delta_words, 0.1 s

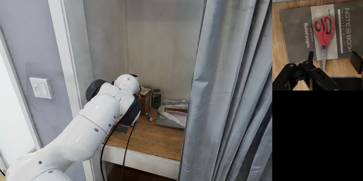R -85 693 1005, -16 98 7, 38 -1 93, 69. Camera 771, -1 43 90, 100 2 0

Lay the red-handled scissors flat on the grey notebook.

R right 3 up 38 near 9 ccw 1 open 19
